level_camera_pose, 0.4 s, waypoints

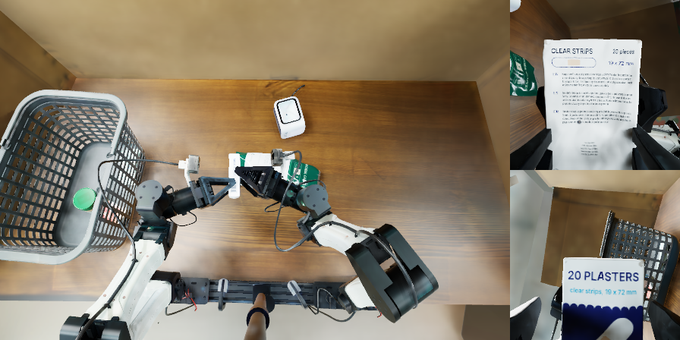R -44 650 231, -91 -16 37, -9 97 21, 98. L -71 659 207, 93 4 37, 13 -97 -21, 57. Camera 898, -1 94 35, 100 1 0
R489663308409484537491597521098 L482665302593504537513403479057

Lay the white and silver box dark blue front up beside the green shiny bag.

R486663311410485540493598521097 L482665302593504537513403479052
